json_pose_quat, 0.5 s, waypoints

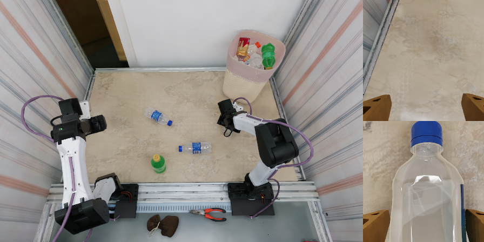R 343 -255 36, 44 -23 -87, -45 -89 1, 67. L 231 377 238, 54 17 -83, 30 -95 0, 63. Camera -166 0 962, 49 0 -87, -1 -100 -1
{"right": {"position": [0.343, -0.255, 0.036], "rotation": [0.064, 0.940, -0.223, 0.248], "gripper": 0.067}, "left": {"position": [0.231, 0.377, 0.238], "rotation": [0.045, -0.945, -0.144, -0.290], "gripper": 0.063}}

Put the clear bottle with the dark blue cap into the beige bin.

{"right": {"position": [0.346, -0.253, 0.032], "rotation": [0.055, 0.942, -0.219, 0.246], "gripper": 0.050}, "left": {"position": [0.230, 0.377, 0.237], "gripper": 0.064}}
